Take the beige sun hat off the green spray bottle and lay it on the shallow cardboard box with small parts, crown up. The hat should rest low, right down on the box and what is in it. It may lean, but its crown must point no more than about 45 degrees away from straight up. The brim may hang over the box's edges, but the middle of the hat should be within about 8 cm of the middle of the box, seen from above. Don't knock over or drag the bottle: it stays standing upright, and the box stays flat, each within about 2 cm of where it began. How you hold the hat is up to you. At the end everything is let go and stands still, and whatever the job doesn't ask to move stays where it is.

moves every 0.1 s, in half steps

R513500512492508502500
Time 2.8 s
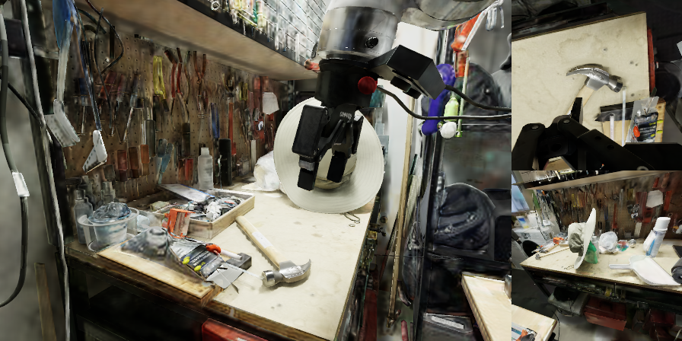C511 R522525345482598505436492423088e642418312

R527500521486514503500
R546498538474524503500
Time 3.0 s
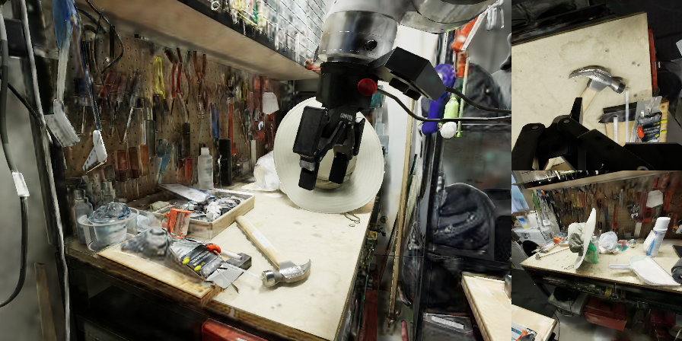C511 R523525346482598503433490426088e642419312

R563494546466532505500
R574490552462534506500
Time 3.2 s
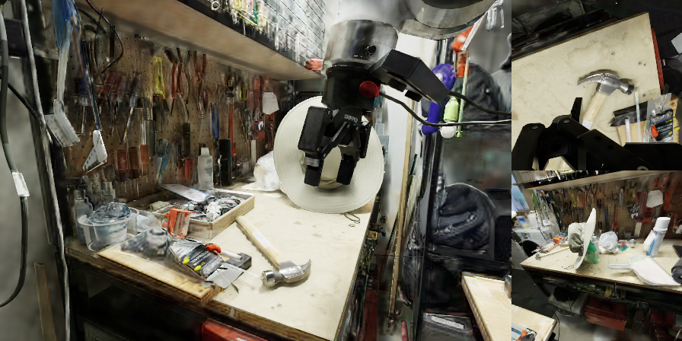C511 R527526351481598496427483434088e644419313

R578488552460536506500
R577488550461536508500
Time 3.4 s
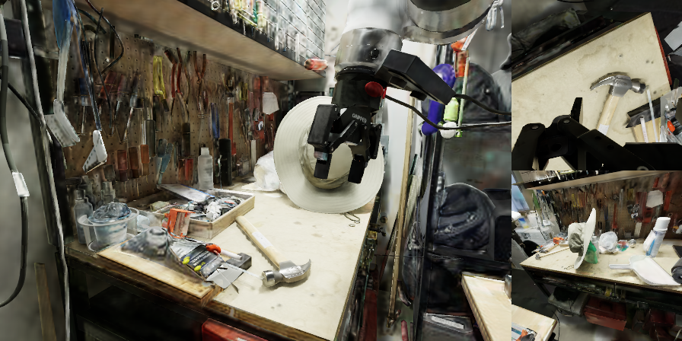C511 R533526355479597489421476443088e647419314

R575488546459536508500
R572490545459536508500
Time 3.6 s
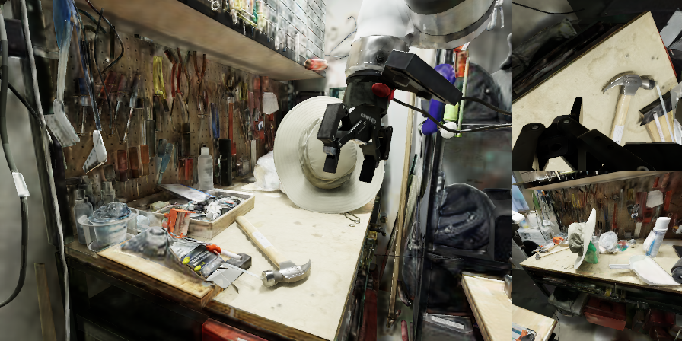C511 R537525359477596483417471451088e649420314

R572490545459536508500
R570490545459536508500
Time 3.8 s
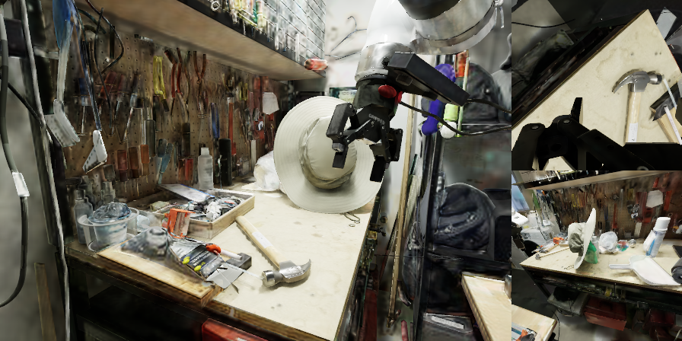C511 R543525364472593475413465466088e651421314

R568490543457538509500
R566490544457538509500
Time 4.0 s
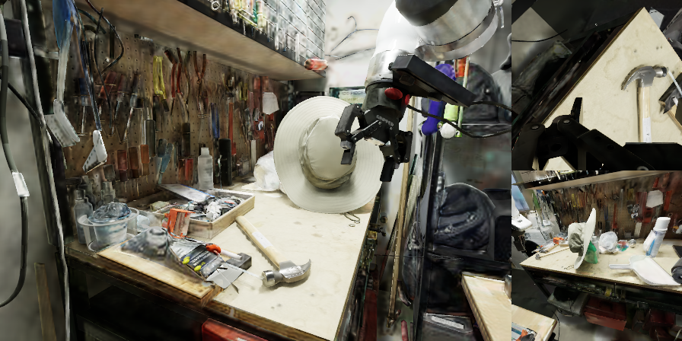C511 R547525367469590470411461476088e652421314

R564490544457538509500
R561488547459536508500
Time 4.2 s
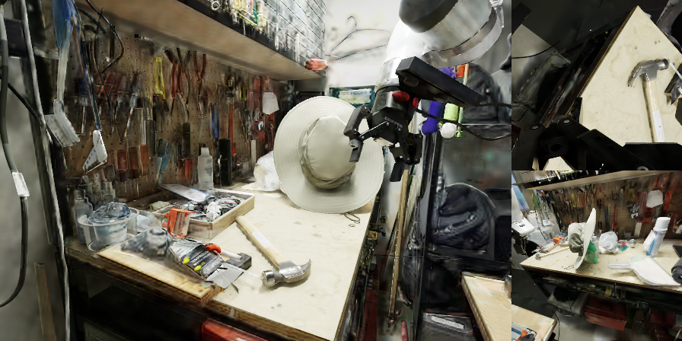C511 R554525371463585463410457493088e653421314

R559488551459536508500
R556490556457536509500
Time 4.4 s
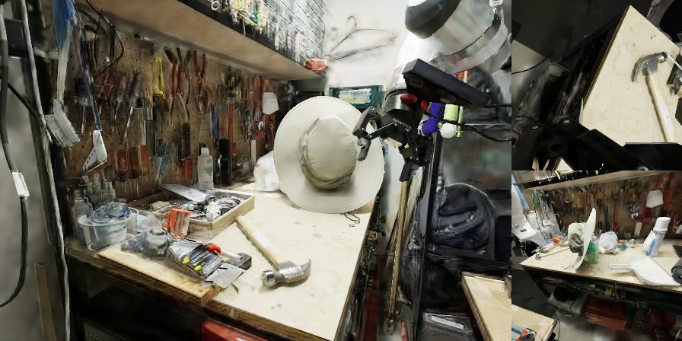C511 R559525375457581459411456506088e654421314

R555490560456536507500
R556492564456538507500
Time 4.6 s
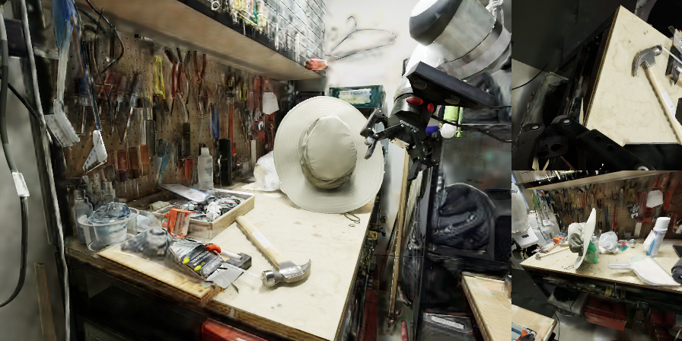C511 R564525378451575456413455520088e653421316

R554494567456538507500
R555494568456538507500
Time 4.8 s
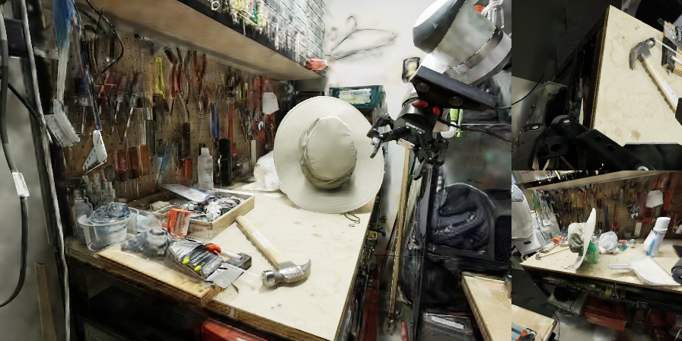C511 R568525383445570454417456533088e651420318

R557496568456538507500
R557496570456536505500
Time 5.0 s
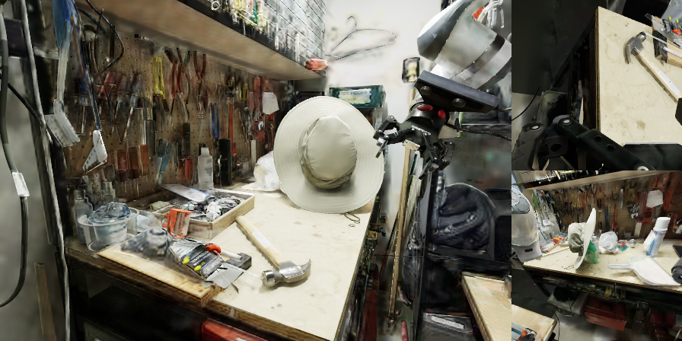C511 R571525386440565453420458543088e649419321

R557496570456538505500
R556498572454538505500
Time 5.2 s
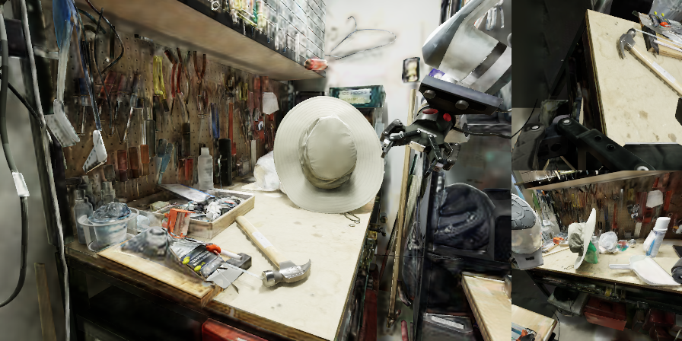C511 R577525391433558453427462557088e645419326

R556498574454538503500
R556500574454538503500
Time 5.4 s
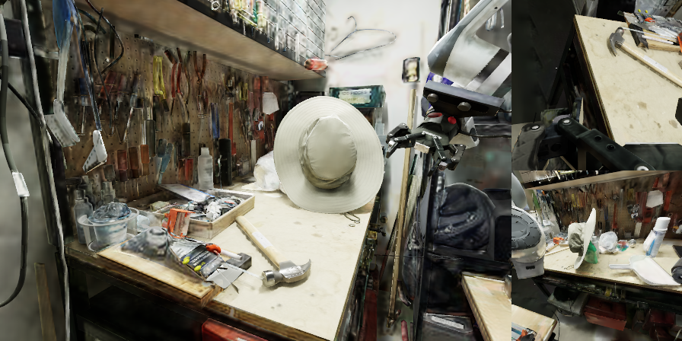C511 R581525395427551454434467568088e642418331

R556502576454538503500
R556504576454538503500
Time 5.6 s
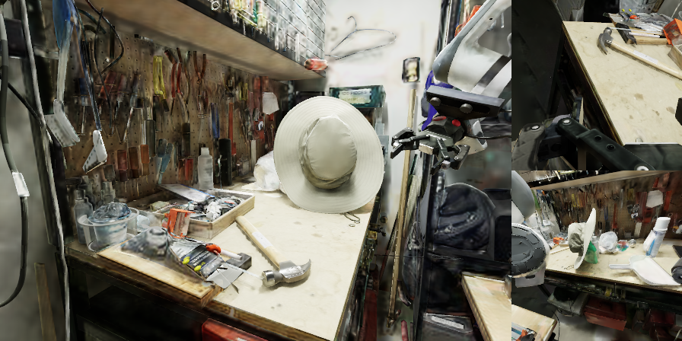C511 R584525399423547456440472575088e638418335

R556506576454538503500
R556508576454538503500
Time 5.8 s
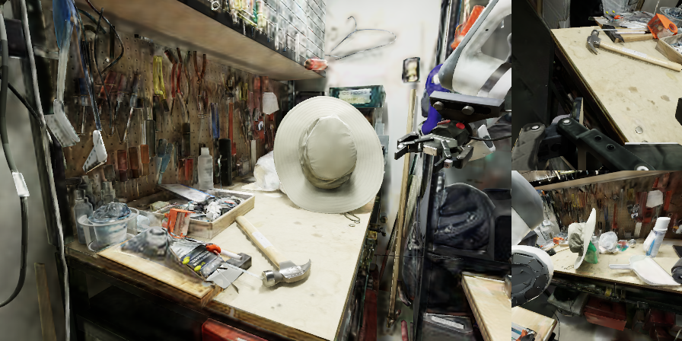C511 R589525404417539461451482585088e632419342

R554508575454538503500
R554510577454538503500
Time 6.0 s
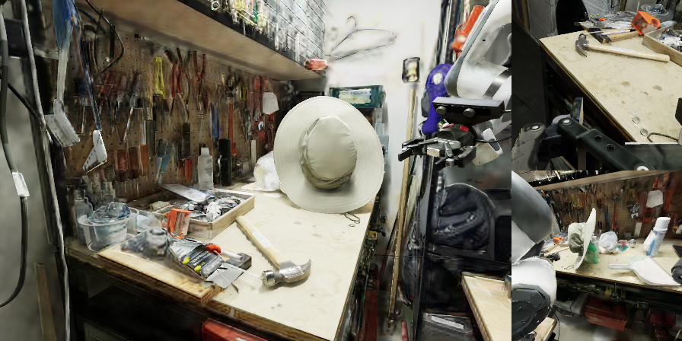C511 R593526409413534465460490591088e628421349

R552510577454538503500
R551508581454538503500
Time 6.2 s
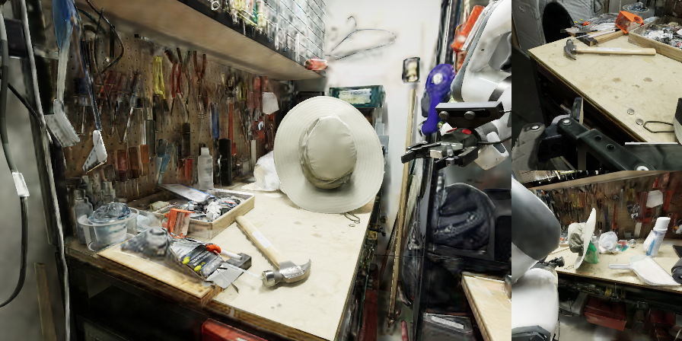C511 R596527413409530471470500595088e625423355

R552508583454536505500
R548508586454536505500
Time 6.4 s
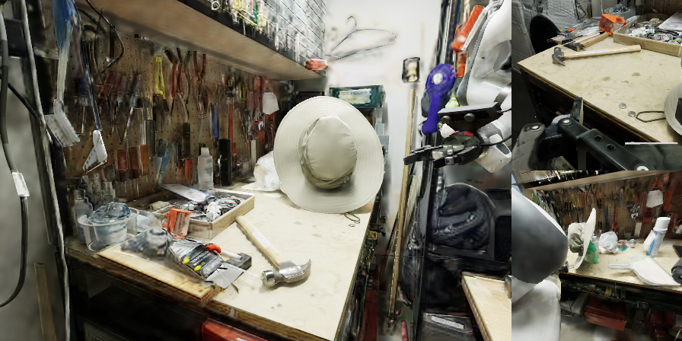C511 R600528419406526478479510597088e622426361

R545510591454536505500
R536512597455536507500
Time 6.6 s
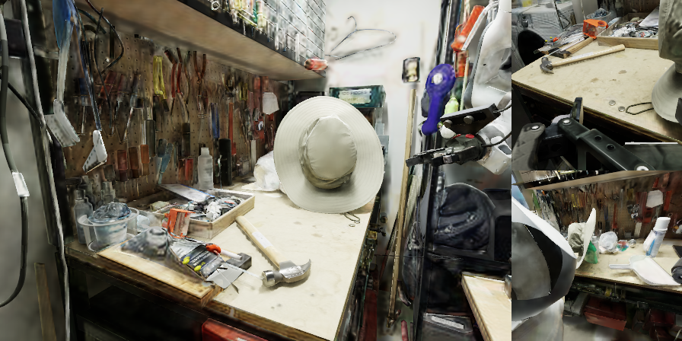C511 R603529425404524485489520597088e621429366

R529512602455534507500
R520508578465522507500
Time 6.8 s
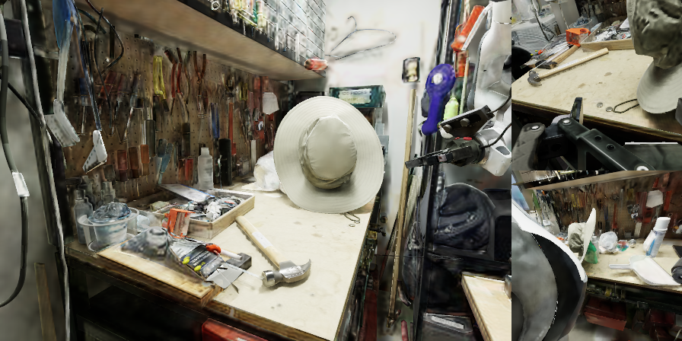C511 R605530431403521492498529596088e621432370

R507508574471516506500
R497506574473514506500
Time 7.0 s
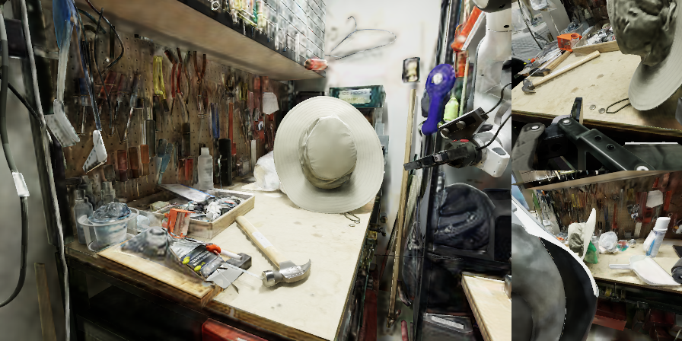C511 R605531436402520495502535594088e620435373

R493502575475514505500
R494500569477510507500
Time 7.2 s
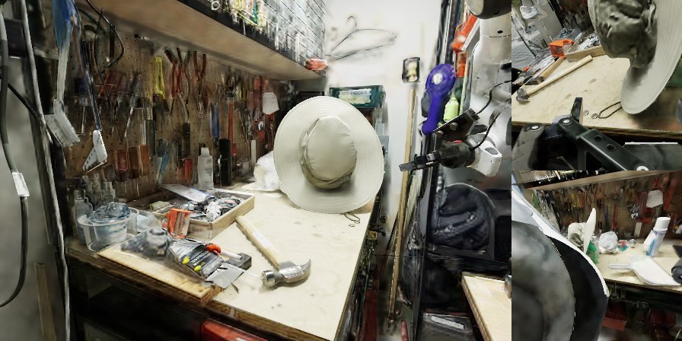C511 R604532440402520497505540591088e619436375

R499498553483508506500
R497498546487506505500
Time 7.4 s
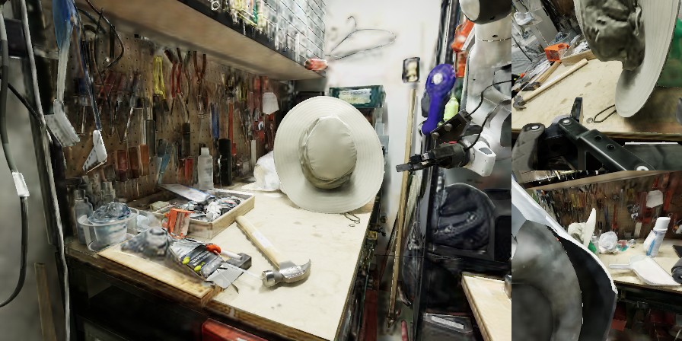C511 R603532443402519498507543590088e619437377

R495496538489504504500
R493494536491502506500
